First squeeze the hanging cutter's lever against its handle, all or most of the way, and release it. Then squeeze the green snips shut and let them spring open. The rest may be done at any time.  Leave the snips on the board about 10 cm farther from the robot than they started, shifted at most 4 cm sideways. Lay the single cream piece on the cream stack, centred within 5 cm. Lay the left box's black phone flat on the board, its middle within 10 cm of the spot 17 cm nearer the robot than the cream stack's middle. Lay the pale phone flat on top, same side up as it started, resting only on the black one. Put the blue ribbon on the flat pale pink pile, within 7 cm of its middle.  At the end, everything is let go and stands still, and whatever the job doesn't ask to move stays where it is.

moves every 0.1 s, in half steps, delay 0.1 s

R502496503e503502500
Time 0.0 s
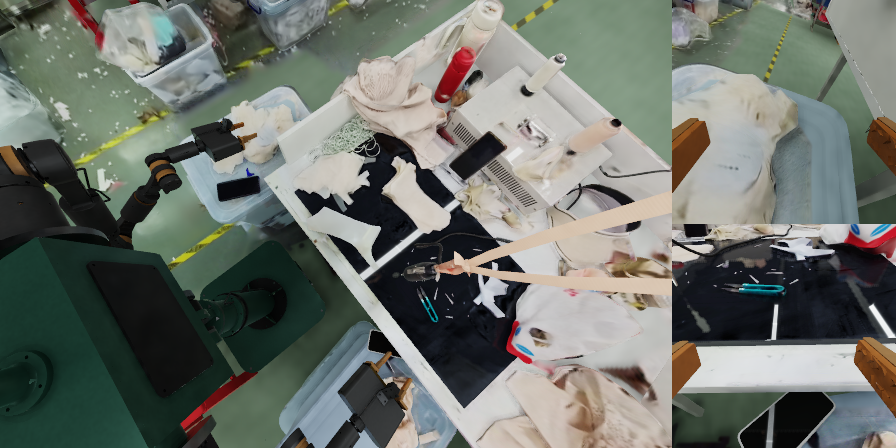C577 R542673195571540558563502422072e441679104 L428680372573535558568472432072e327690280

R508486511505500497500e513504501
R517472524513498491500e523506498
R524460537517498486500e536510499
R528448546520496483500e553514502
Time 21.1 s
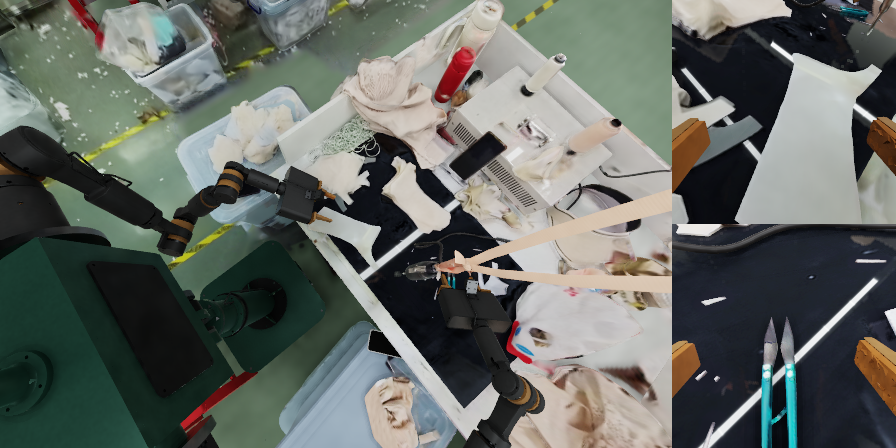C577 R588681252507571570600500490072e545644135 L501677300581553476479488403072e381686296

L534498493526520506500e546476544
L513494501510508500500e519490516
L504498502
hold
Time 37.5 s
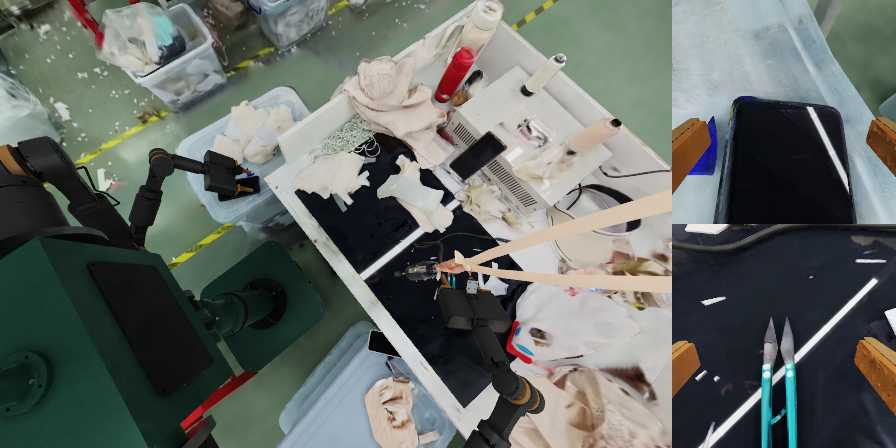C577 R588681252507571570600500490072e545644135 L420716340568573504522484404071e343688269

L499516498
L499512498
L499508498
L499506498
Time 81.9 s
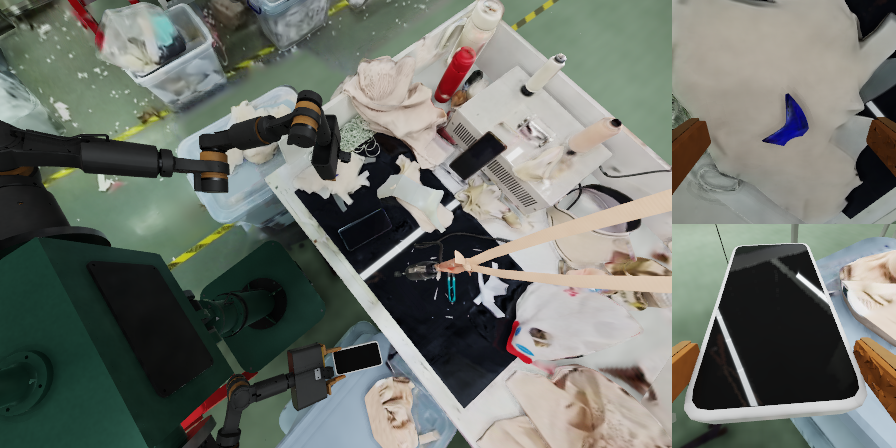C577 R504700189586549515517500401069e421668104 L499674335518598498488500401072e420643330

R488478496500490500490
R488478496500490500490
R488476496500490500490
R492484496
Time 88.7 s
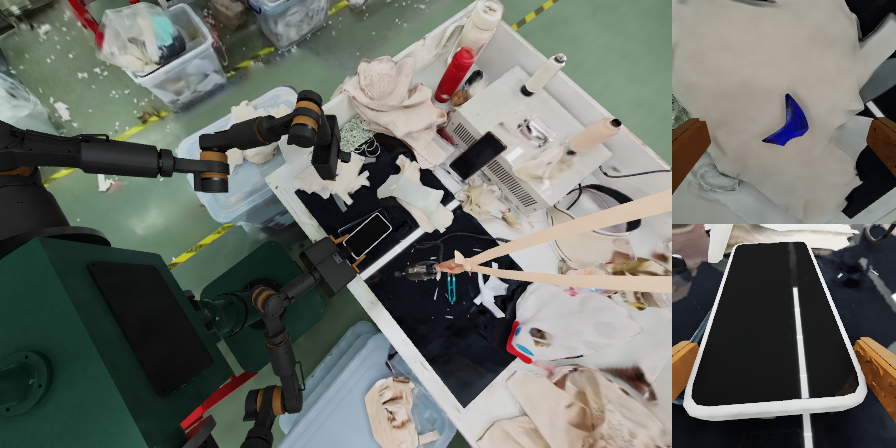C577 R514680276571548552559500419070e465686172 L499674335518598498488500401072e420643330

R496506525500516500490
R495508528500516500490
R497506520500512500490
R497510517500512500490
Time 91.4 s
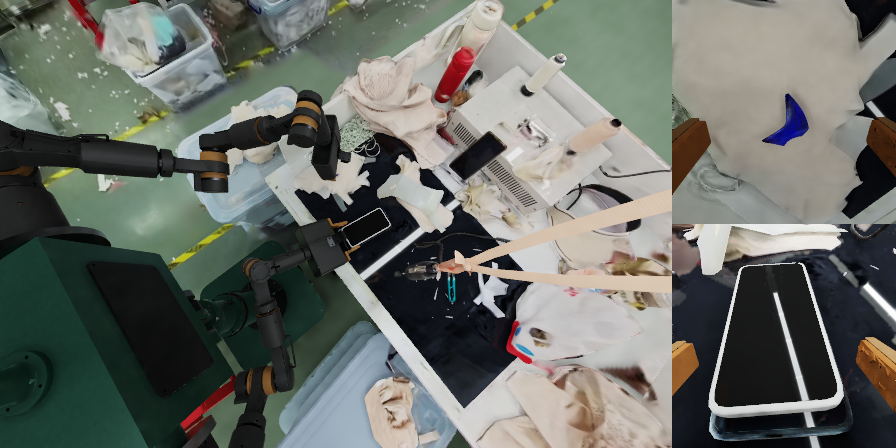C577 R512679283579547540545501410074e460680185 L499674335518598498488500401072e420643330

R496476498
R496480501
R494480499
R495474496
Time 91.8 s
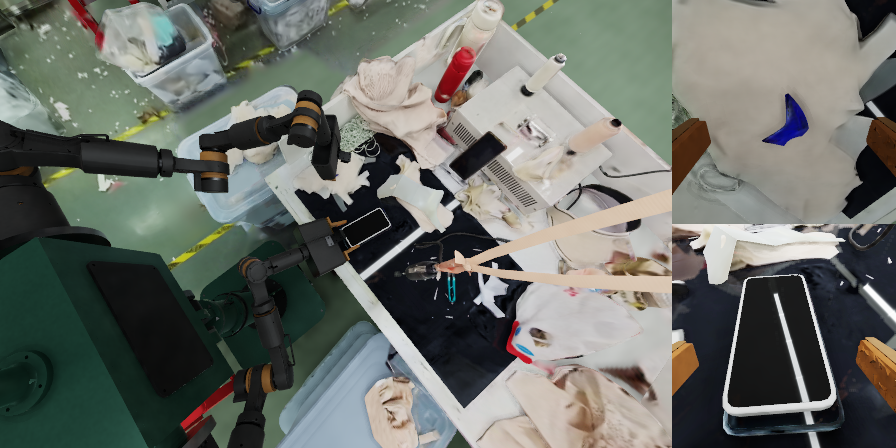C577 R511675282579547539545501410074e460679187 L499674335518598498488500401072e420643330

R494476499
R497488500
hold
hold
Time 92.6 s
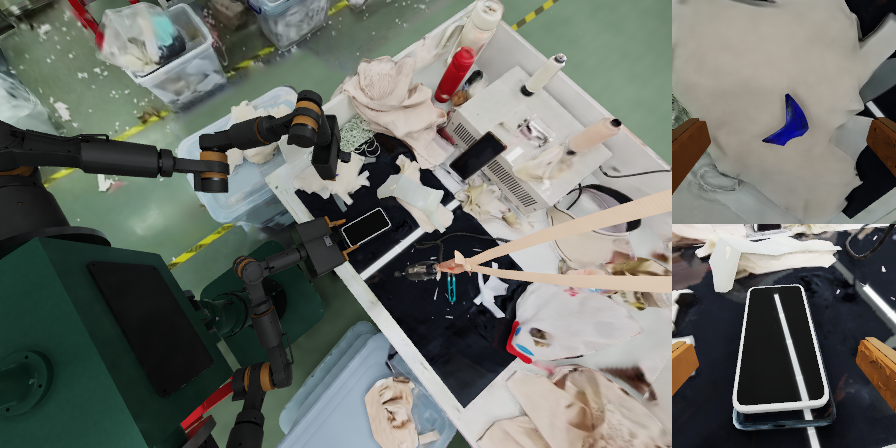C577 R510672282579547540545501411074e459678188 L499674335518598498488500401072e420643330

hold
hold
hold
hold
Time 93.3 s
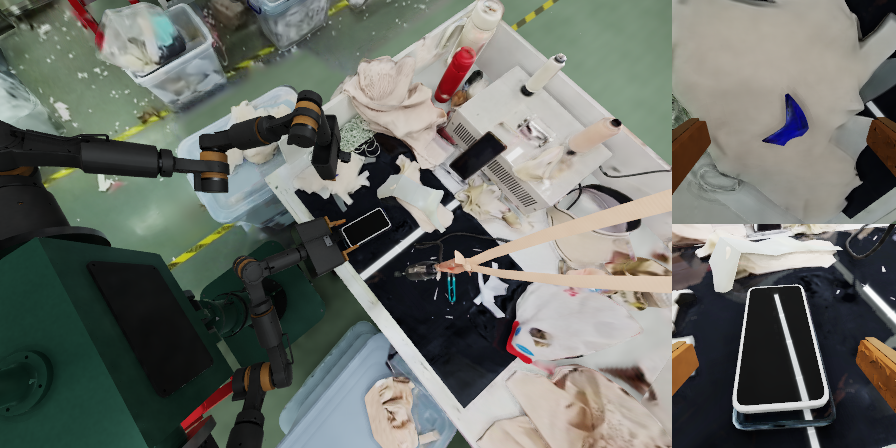C577 R510672282579547540545501411074e459678188 L499674335518598498488500401072e420643330

done
